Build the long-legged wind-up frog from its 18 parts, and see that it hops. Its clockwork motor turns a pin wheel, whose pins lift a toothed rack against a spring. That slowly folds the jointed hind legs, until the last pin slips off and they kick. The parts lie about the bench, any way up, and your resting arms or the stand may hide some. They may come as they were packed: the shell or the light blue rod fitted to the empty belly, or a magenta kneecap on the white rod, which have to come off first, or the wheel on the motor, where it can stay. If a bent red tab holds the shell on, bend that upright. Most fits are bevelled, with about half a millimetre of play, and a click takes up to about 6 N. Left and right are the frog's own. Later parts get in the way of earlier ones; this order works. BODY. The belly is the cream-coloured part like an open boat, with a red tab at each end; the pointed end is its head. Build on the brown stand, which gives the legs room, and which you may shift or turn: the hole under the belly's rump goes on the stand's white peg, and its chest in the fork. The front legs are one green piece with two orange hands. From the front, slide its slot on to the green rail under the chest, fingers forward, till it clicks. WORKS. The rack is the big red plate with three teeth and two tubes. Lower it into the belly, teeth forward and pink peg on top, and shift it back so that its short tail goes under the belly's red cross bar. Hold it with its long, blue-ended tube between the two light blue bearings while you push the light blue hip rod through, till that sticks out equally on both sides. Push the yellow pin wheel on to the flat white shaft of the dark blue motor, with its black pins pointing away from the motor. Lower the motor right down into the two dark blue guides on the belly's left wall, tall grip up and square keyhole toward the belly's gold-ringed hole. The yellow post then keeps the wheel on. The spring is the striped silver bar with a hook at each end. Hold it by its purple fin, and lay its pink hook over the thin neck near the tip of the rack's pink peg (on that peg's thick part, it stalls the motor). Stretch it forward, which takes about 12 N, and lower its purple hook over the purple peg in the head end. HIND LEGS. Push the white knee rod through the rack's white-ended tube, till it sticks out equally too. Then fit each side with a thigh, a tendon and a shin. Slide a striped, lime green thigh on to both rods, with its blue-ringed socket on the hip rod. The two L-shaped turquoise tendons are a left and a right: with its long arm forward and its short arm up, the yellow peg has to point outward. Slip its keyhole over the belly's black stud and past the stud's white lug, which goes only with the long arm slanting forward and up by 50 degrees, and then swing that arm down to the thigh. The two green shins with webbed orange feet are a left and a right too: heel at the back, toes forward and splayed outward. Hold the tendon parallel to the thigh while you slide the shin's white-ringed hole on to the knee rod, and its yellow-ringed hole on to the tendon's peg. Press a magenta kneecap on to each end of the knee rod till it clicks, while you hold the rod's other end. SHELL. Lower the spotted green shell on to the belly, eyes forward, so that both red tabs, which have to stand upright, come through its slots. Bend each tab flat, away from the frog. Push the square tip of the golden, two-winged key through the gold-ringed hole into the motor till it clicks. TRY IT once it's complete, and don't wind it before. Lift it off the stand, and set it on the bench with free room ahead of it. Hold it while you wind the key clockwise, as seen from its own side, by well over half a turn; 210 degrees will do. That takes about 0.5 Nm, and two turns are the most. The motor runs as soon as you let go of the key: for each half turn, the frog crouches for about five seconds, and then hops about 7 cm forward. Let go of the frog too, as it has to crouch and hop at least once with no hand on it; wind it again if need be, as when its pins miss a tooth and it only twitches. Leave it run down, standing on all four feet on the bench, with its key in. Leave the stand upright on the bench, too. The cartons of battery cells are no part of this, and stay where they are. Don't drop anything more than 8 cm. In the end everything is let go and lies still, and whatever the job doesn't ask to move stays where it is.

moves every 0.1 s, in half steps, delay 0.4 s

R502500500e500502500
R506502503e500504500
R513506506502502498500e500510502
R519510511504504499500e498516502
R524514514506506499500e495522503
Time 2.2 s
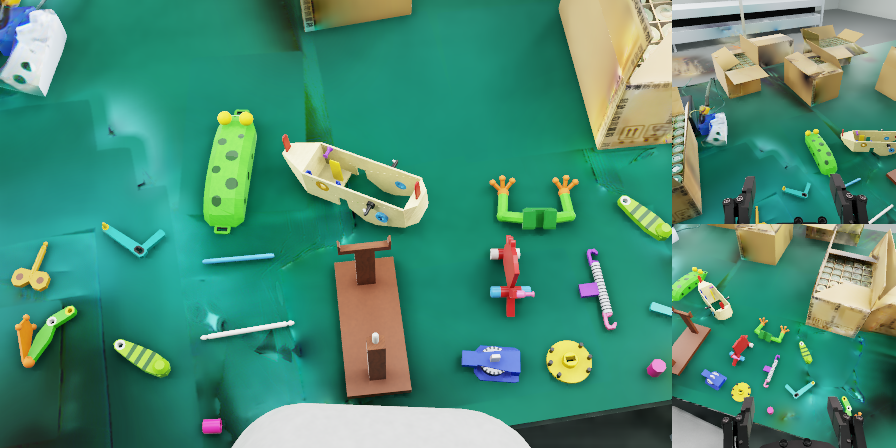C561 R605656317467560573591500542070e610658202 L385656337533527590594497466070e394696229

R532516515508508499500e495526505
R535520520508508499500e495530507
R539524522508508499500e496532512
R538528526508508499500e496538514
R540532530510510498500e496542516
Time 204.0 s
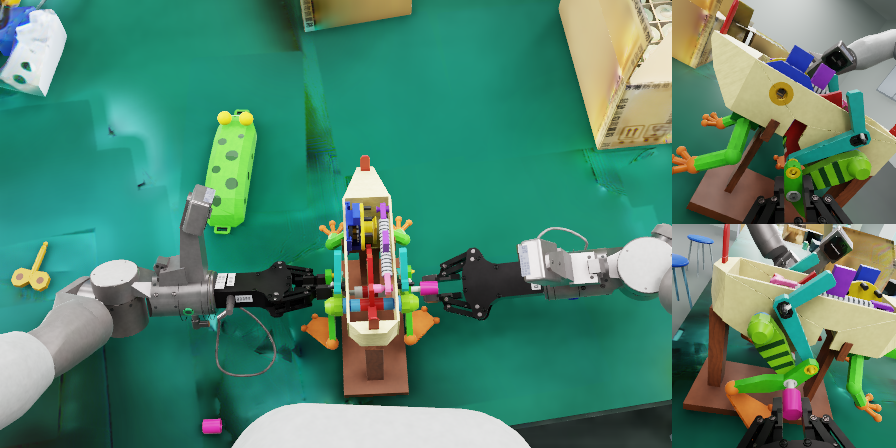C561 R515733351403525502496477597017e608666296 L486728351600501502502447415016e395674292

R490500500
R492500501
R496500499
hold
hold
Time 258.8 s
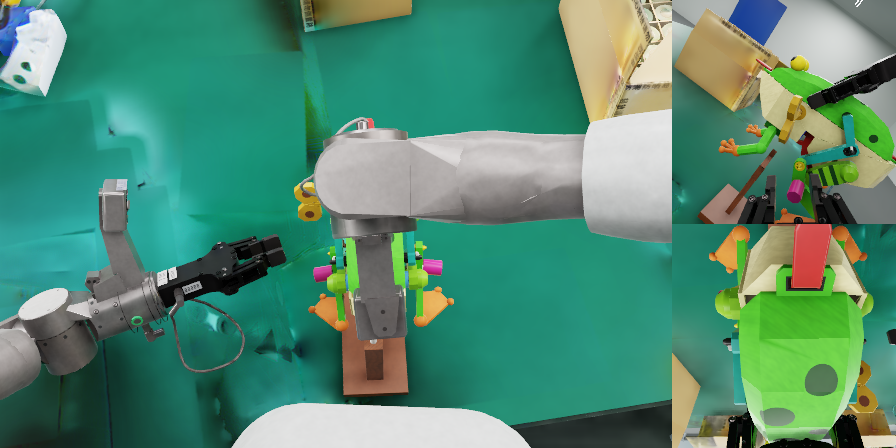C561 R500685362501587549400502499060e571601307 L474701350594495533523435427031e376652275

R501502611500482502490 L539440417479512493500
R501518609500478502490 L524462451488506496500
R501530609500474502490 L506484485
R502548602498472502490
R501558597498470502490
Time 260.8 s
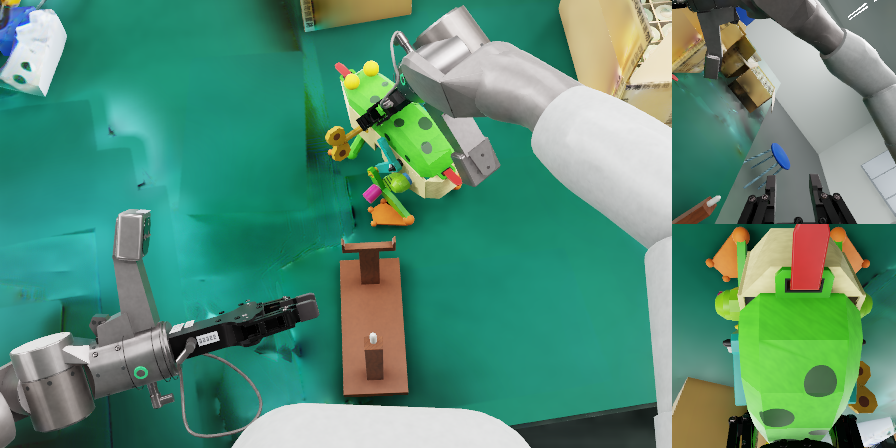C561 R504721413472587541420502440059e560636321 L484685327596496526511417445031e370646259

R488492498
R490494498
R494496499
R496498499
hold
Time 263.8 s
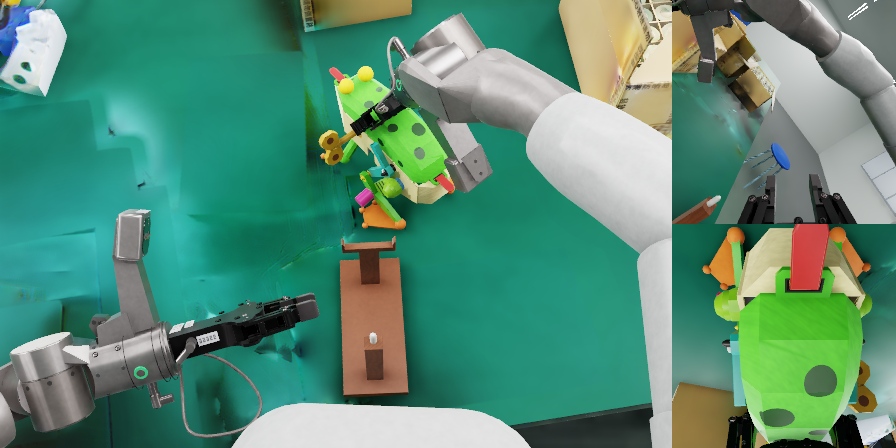C561 R502722413470586541420500440060e560639322 L484685327596496526511417445031e370646260

hold
L498522540487496494509
L496546580474490488509
L497566597469488489514
L497568597469488489509
L497566597470488487514
L499566595468488487510
L499566595467488489514
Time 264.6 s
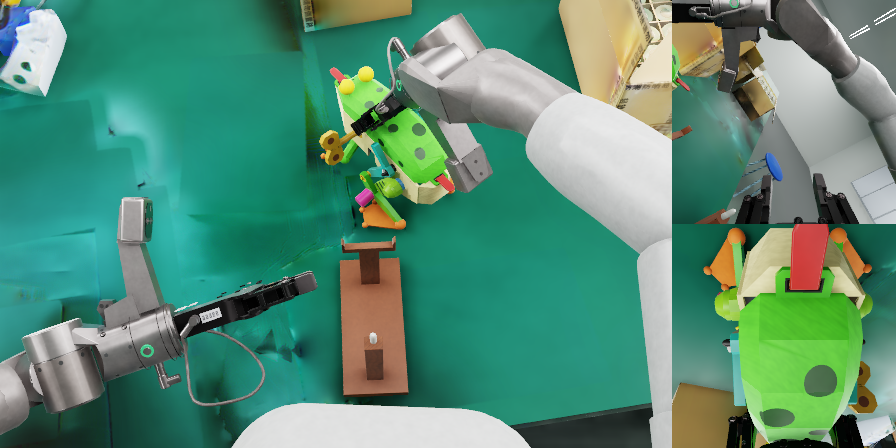C561 R502722413470586541420500440060e560639322 L483690338595493532509411456040e372648267

L499564595470488487509e540564541
L499564597470488487511e539588520
L495564598468486485507
L493562598470486485500
L493562600468484485500
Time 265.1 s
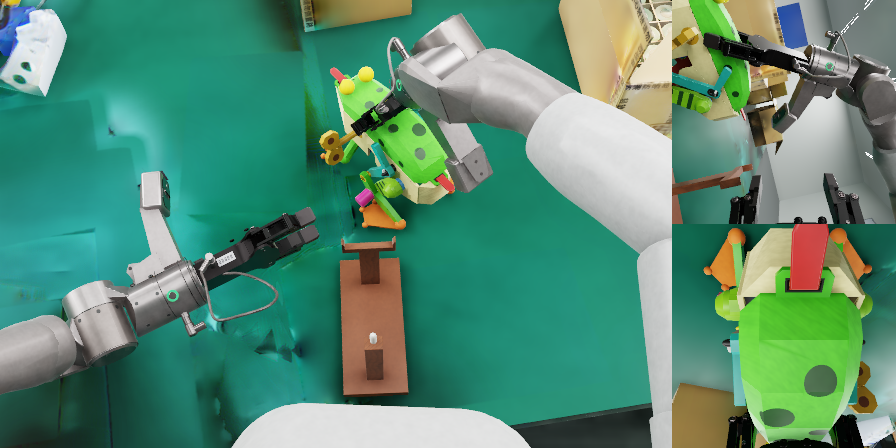C561 R502722413470586541420500440060e560639322 L482706366589494546501401486063e383659284

L492562602468484483500
L492560602468484483500
L494536562481490489500
L499508520495494495500
hold
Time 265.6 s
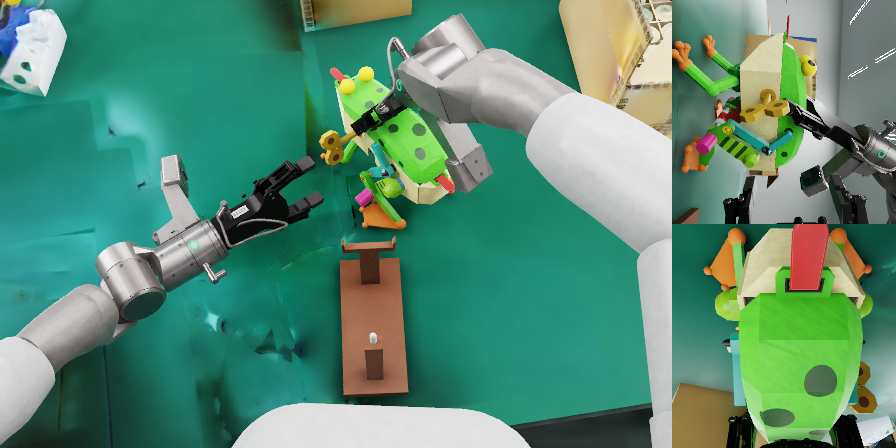C561 R502722413470586541420500440060e560639322 L481722391583498556489401513069e396680288

L503502496
hold
hold
hold
hold
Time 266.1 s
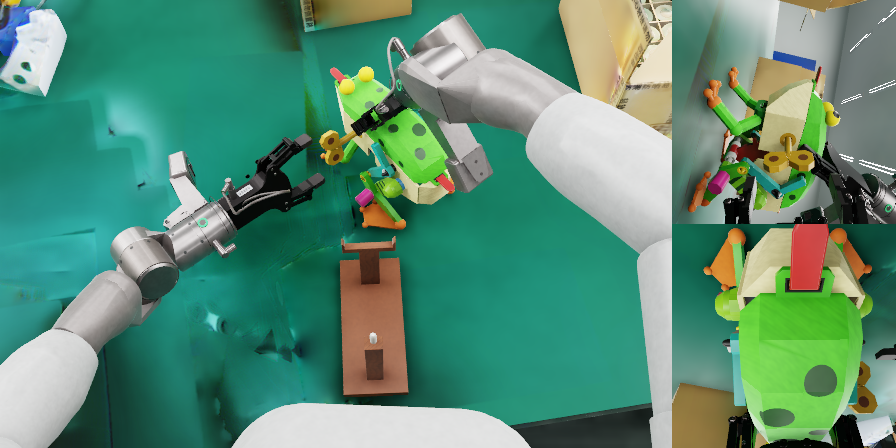C561 R502722413470586541420500440060e560639322 L480726399580500560485403520069e406688291

hold
L515502510
L529504521500500498500
L535498524
L531498523e547516513
L527498522e547518509
L525494524
L514498512
L505496505
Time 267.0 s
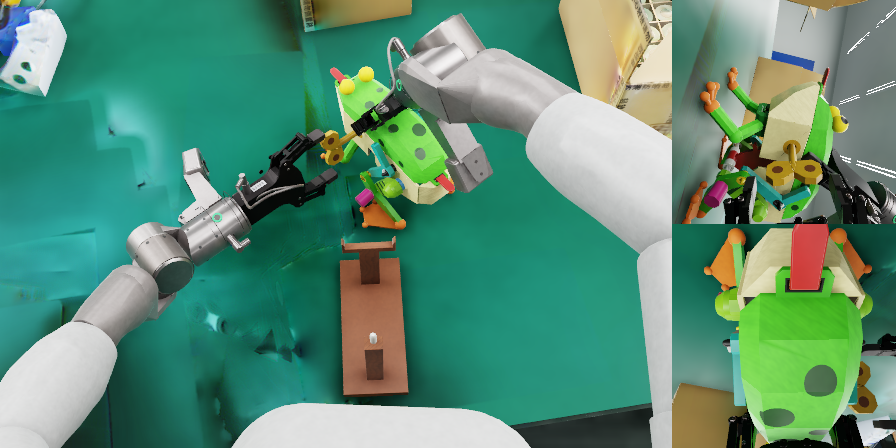C561 R502722413470586541420500440060e560639322 L485728402580500560484403521069e411689293

L500496502500500500469
L500498502500500500469
L500498502500500500479
L500498502500500500486
L502498502500500500486
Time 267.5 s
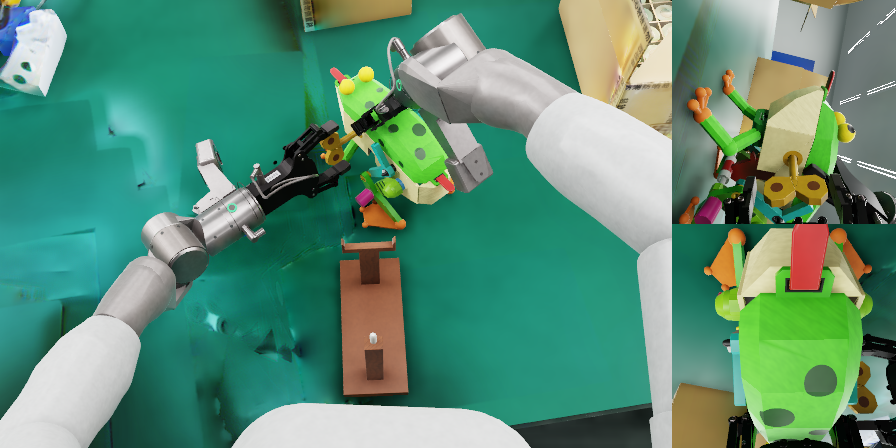C561 R502722413470586541420500440060e560639322 L489727405580499560483404521064e417691294

L502498502500500500486
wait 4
L502498500526500518490
L502498502551500536490
L500498500560500544490
L500498500560500546490
L500498500560500546490
L500498498558500543490
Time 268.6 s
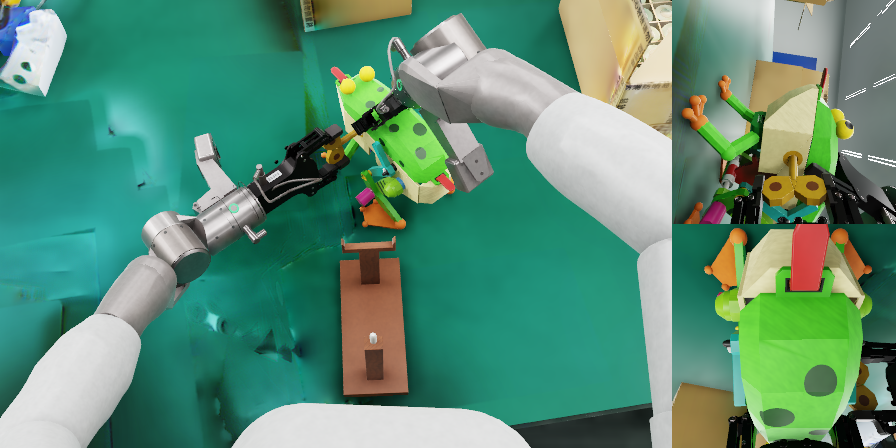C561 R503722413470586541420500441060e560639322 L489728405580499560493401509053e417690295

L502498498558500543490
L502498498558502543490
L502498498558502545490
L502496498560500546490
L503498496560500544490
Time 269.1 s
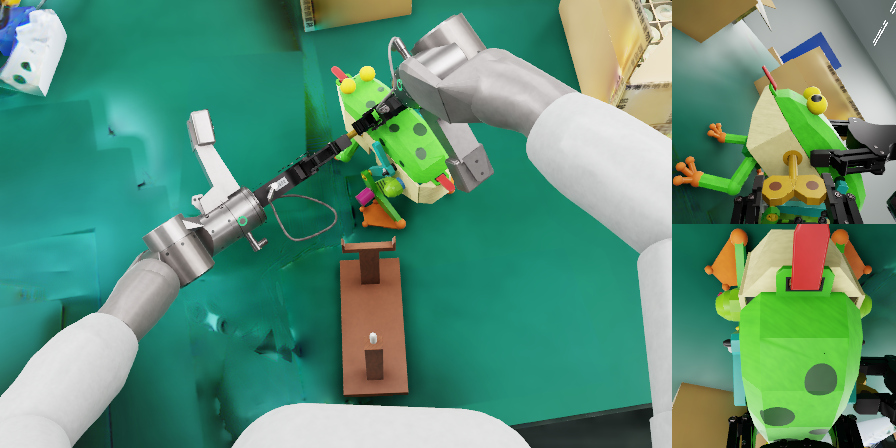C561 R503722413470586541420500441060e560639322 L489728405580500561532416457053e415688296

L505498497560502544490
L504498499560502546490
L504498499560502546490
L505498497558502543490e513496508
L507500497558502543490
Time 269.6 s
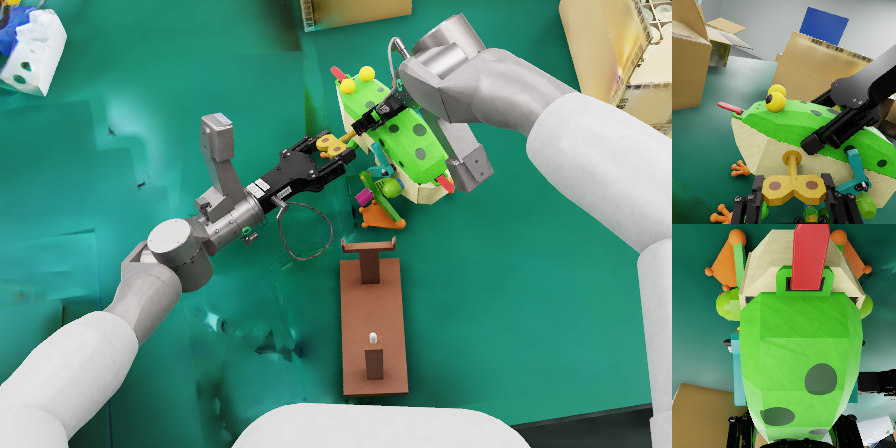C561 R502722413470586540420500440060e560639322 L488728405579500561558469424053e415687297

L507500497558502543490
L505500497558502545490
L505502495558502545490
L505502497558502543490
L507502497558502545490
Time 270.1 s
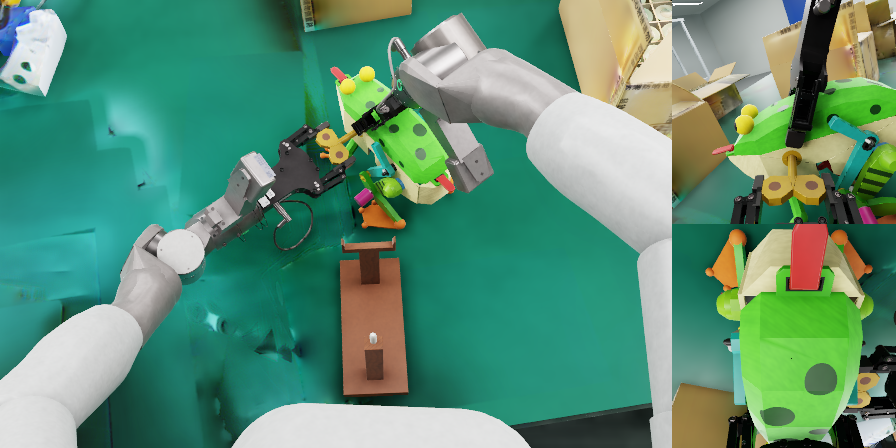C561 R503722413470586541420500440060e560639322 L488727406579500561555543428053e418684300

L507502497558502545490
L505500497560502546490
L505500497558502543490
L505500497558500543490
L505500497560500546490
